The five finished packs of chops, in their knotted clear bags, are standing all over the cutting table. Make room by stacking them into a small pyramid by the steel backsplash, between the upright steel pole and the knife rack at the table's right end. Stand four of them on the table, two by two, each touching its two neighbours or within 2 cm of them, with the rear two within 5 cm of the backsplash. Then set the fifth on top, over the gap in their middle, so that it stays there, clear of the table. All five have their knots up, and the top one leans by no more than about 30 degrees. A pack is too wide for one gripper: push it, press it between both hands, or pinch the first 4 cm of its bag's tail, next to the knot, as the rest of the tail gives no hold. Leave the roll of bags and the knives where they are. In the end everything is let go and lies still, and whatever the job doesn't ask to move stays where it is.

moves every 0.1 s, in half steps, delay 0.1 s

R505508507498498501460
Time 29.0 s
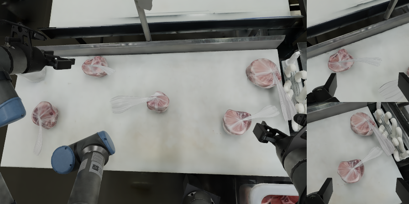C575 R571648263520587546593498462087 L403651332520587545592499461087

R509514516496496502460
R522534536493492503460
R530548552491490504460
R543566573487486505471
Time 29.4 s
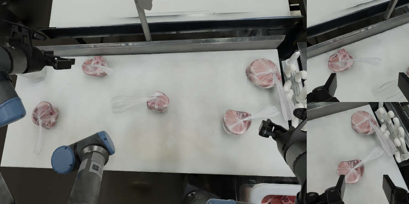C575 R575653269517589543594498466046 L403651332520587545592499461087

R550576583485484506480
R555584590483482505490
R555584590483482505500
R553584591483480505500
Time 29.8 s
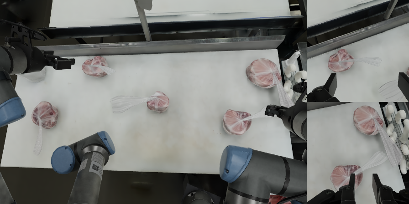C575 R584668284510593535597499477026 L403651332520587545592499461087

R554582592483480505500
R556584592482480503500
R556584592482482503500
R556584592483482501500
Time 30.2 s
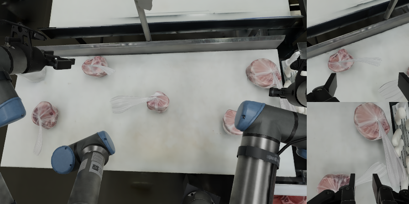C575 R594684301503597524599499489026 L403651332520587545592499461087

R556584592483482501500
R555586590481482501500
R557588589481482501500
R553590586481482501500
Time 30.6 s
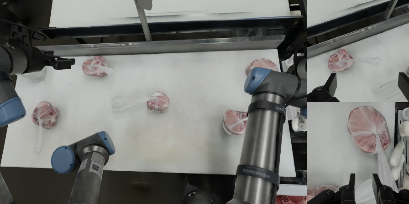C575 R604699318500599513600500501026 L403651332520587545592499461087

R552594584482480499500
R541588567485484500500
R533582553487486499500
R519558529489490500500
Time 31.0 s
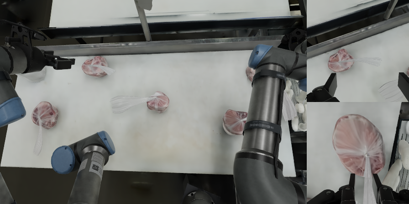C575 R612715330499600503599500512026 L403651332520587545592499461087

R511542517493492499500
R502520506
R502510504
hold
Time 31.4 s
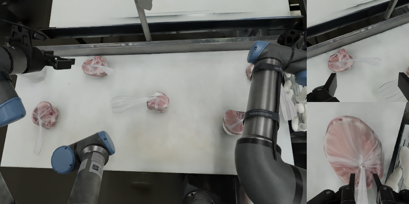C575 R613720333500600500599500515026 L403651332520587545592499461087

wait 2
R500508500
R500516500
R499526498
R499530498
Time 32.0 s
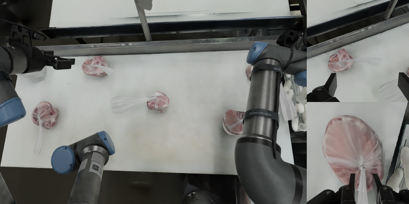C575 R613723332500600500599500515026 L403651332520587545592499461087

R499524498
R500516500
R500508500
R500504500
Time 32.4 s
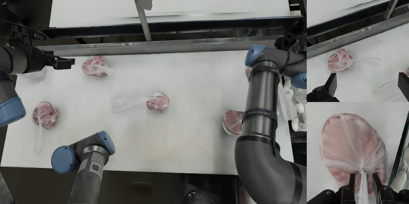C575 R613726332500600500599500515026 L403651332520587545592499461087

R500502500500502500473
R500500500500502500473
R500500500500502500474
R500500500500500500488
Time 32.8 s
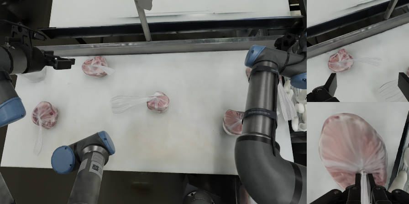C575 R613727332500600500599500514011 L403651332520587545592499461087

R500500500500500500488
R500500500500500500489
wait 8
R495494504
R490488506
R467484520500490500490
R450484532500482500490
R426484546502448499490
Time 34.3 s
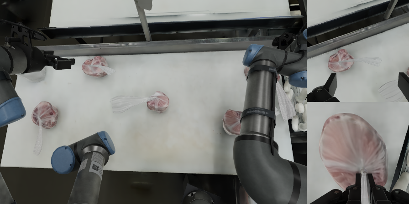C575 R608726335500600499598501519011 L403651332520587545592499461087

R417488550502424499490
R409490553503402501490
R413492551503400501490
R414492553503396501490
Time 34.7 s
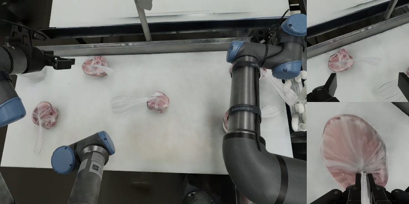C575 R593725343500600499574501567011 L403651332520587545592499461087

R412496554502396499490
R412496554500396500490
R413496551500398500490
R413496551500402500490
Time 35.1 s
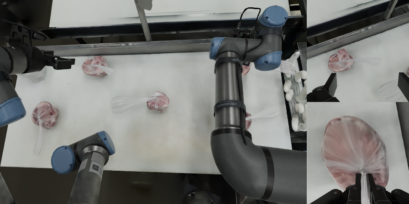C575 R577725353500600499516501599011 L403651332520587545592499461087

R413496551502406499490
R425498544500432500490
R439498536500458500490
R459500526500484500490
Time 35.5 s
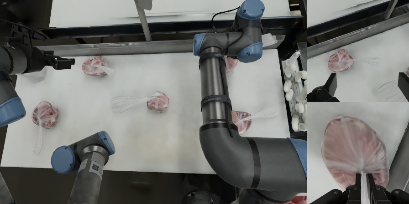C575 R563725361500600499471501596011 L403651332520587545592499461087

R469502519503492501490
R481504512
R483508511
R490508506
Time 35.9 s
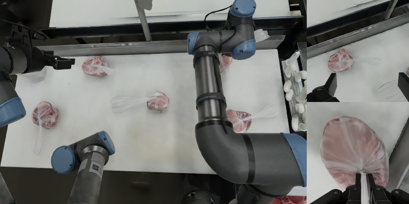C575 R558725363500600500468500595011 L403651332520587545592499461087

R495504504
R498498501500500500515
R498498501500500500515
R498498501500500500515
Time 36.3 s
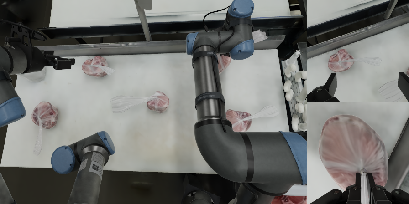C575 R558726363500600499468500595018 L403651332520587545592499461087

R499498503500500500507
hold
hold
hold
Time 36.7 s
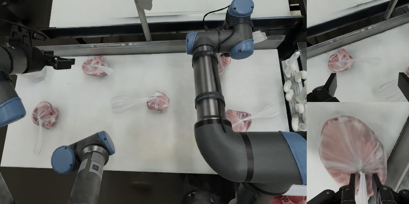C575 R558726364500600500468500595025 L403651332520587545592499461087

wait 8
R500486500
R500472500
R506448482
R509430464
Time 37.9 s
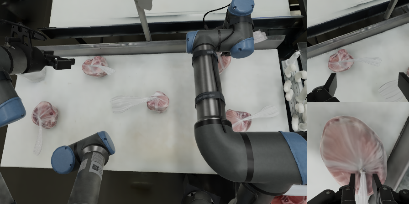C575 R558723363500600499468501595025 L403651332520587545592499461087

R520436418
R528452386
R536472362
R537480359
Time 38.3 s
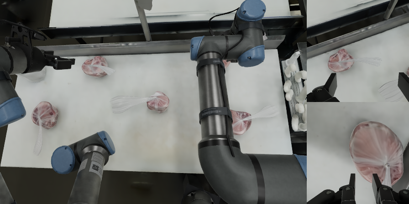C575 R562713345500600499468501595025 L403651332520587545592499461087

R537492355502502499500
R537492355
R536496353
R536496353
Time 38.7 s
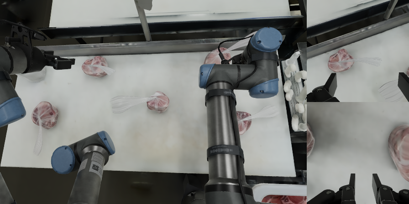C575 R569713318500600499468501595025 L403651332520587545592499461087

R537500355500502500500
R537502355
R533512371
R528520384
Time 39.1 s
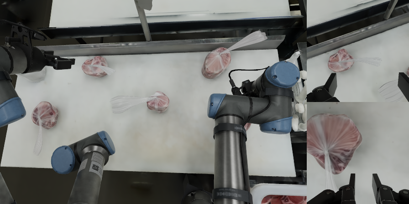C575 R575714292500600499469501595025 L403651332520587545592499461087

R518528430
R511528459
R504518488
R503508492
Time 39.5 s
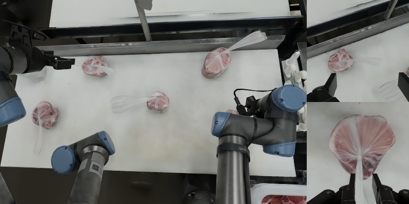C575 R577719282500600499469501595025 L403651332520587545592499461087

hold
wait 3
R500508500
R499516498500502500500
R499528498
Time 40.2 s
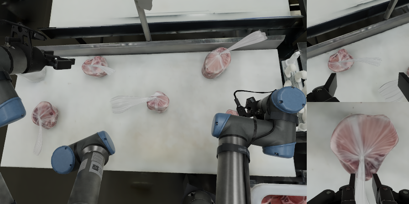C575 R578720282500600500469500595025 L403651332520587545592499461087

R499534498
R499530498
R499522498
R500510500
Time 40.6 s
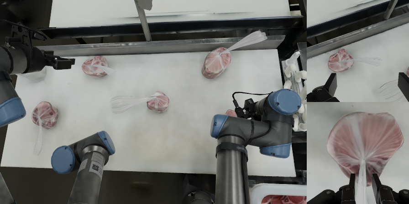C575 R577724282500600500470500595025 L403651332520587545592499461087

R500506500
R500502500500500500474
R500502500500500500474
R500502500500500500475
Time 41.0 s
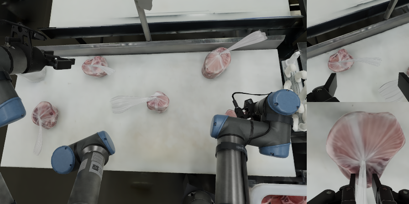C575 R578725282500600500470500595011 L403651332520587545592499461087

R499502498500500500488
R499502498500500500489
R497500499500500500489
hold
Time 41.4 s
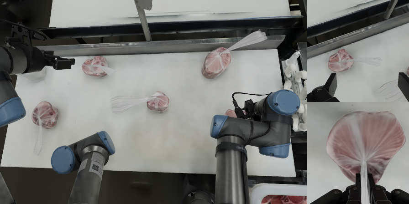C575 R577725282500600499470501595010 L403651332520587545592499461087

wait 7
R500494504
R498488510
R489484531500498500490
R480486552502494499490
R470492578502480499490
R464496591500468500490
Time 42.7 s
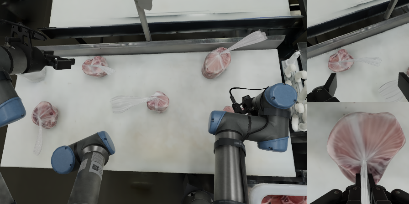C575 R574723289500600499466501594011 L403651332520587545592499461087

R459498604500458500490
R457498605500456500490
R457500605502454499490
R457498605502454499490
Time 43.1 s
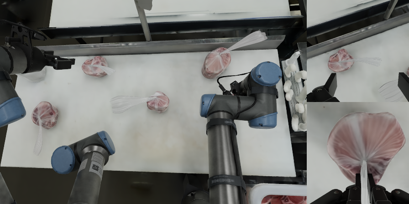C575 R566723308500600499441500581011 L403651332520587545592499461087

R461500599500458500490
R462498596500462500490
R471500575500474500490
R475500560502484499490
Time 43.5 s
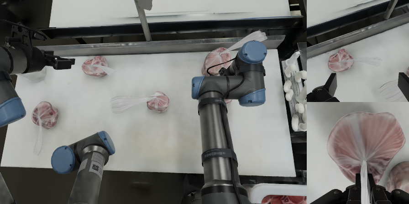C575 R559723324500600499423500564011 L403651332520587545592499461087

R486502540
R490504532
R494508522
R494510518
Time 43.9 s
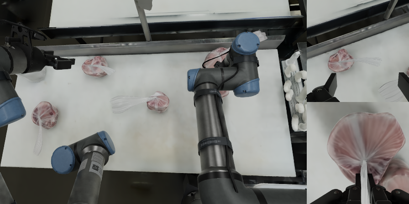C575 R556724330500600500422500563011 L403651332520587545592499461087

R499506513
R499502509
R502500504500500500515
R502500504500500500515
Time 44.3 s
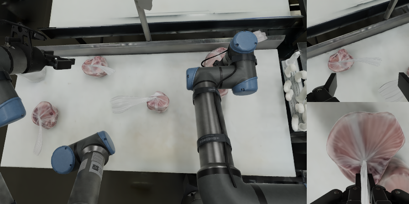C575 R556725331500600500422500563011 L403651332520587545592499461087

R502500504500500500515
R502500504500500500507
hold
hold
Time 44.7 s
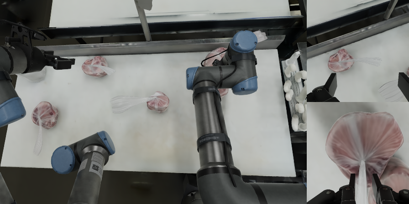C575 R556724332500600500422500563025 L403651332520587545592499461087

hold
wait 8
R499486498 L491506495498498501460
R499472498 L483514490496496502460
R505438481 L460534476493490503460
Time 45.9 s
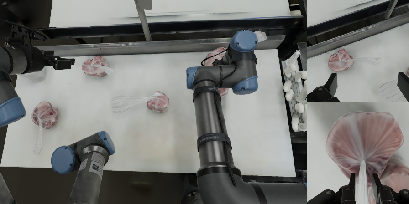C575 R556723331500600499422501563025 L402652332519588544592499462069

R509414464 L442546466491484504460
R518396428502500499540 L419564451487478505474
R520396407502500499540 L408572445484476504480
R526402385500500500540 L401580439483474505493
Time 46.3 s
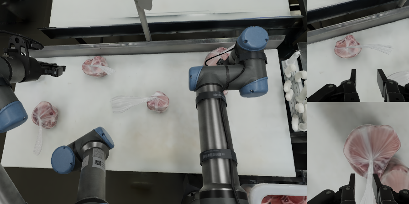C575 R559704318500600500422500563045 L386664322510592538597499475026

R527408383500500500540 L399580440482474503500
R529414377500500500536 L401580439482474503500
R528416376502500499524 L399580440482474503500
R526426385500500500511 L401580439482474503500
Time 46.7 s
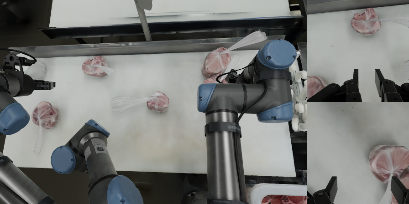C575 R563690299500600499422501563087 L370677313504595530599499490026

R522432398 L401580439483474501500
R515454431 L401580439482474499500
R510468452 L401580439482474499500
R504488479 L401580439482474499500
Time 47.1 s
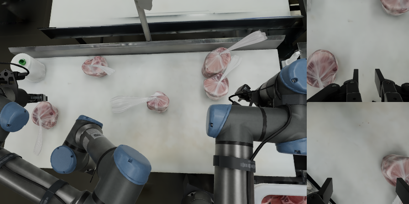C575 R567681284500600499422501563087 L352692302499598519600499507026

R502494488 L401582439482474499500
L404586442481474497500
L409590443481474497500
L427586455485476495500
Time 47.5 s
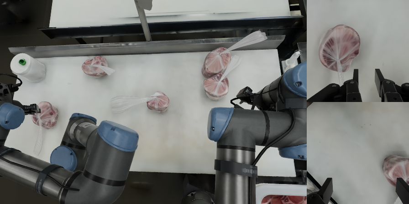C575 R567680283500600499422501563087 L334707291499600507597500523026

L443582463488480496500
L468562481490486498500
L484546487493490499500
L497520497
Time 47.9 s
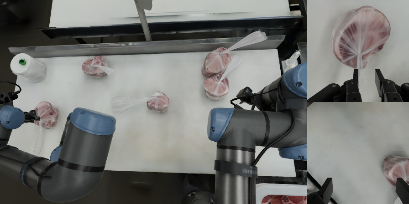C575 R567680283500600499422501563087 L326719286500600500594500533026

L499508498
hold
hold
L494508500
L488516498
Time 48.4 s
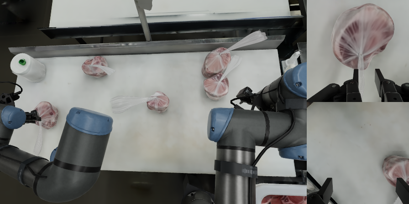C575 R567680283500600499422501563087 L326720286500600500594500534026

L487530499
L488538498
L493534499
L497524499
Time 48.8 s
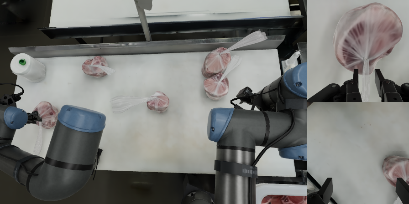C575 R567680283500600499422501563087 L324726286500600500594500534026

L500510500
L500504500
L500500500500500500474
L500500500500500500474
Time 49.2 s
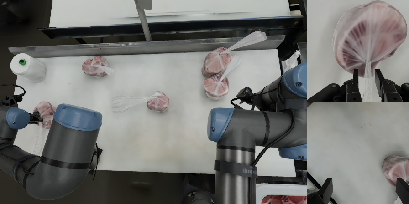C575 R567680283500600499422501563087 L324728286500600500594500534025

L500500500500500500475
L500500500500500500488
L500500500500500500488
L500500500500500500488
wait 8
L505494502
L512488504
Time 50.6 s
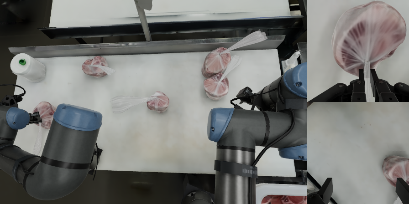C575 R567680283500600499422501563087 L324727286500600500594500534012

L536484513
L556488520
L584494530500502500490
L598498533500504500490
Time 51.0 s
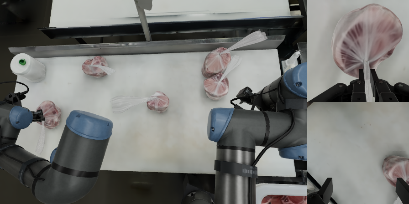C575 R567680283500600499422501563087 L333725289500600500594500534012

L609500537500508500490
L611500538500510500490
L611500538500512500490
L611500538500512500490
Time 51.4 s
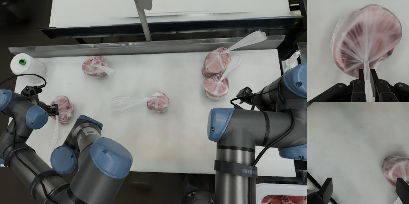C575 R567680283500600499422501563087 L353725296500600500596500528012

L610500536500514500490
L612500536500516500490
L611500538500516500490
L609498539502516499490
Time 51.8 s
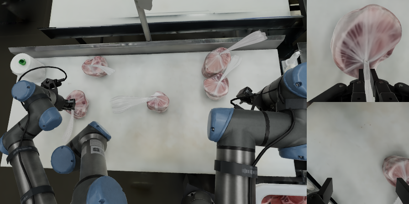C575 R567680283500600499422501563087 L374725302500600499598500519012

L609498539502516499490
L609498539500516500490
L610500541500516500490
L609500539500516500490
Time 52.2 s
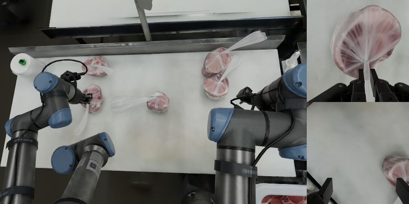C575 R567680283500600499422501563087 L394725309500600499600500509012

L611500538502516499490
L611498538500516500490
L611498538500516500490
L611498538500516500490
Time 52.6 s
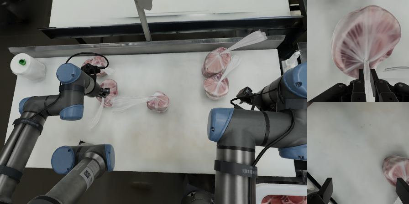C575 R567680283500600499422501563087 L414725316500600499600500499012

L611500538500516500490
L611500538500516500490
L611500538500516500490
L611498538502516499490
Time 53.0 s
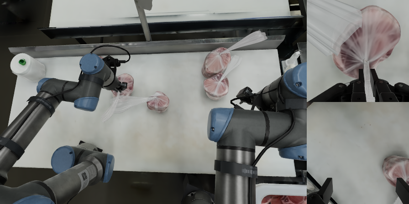C575 R567680283500600499422501563087 L434725323500600499599500489012

L611498538502516499490
L611498538502516499490
L611500538500516500490
L611500538500516500490
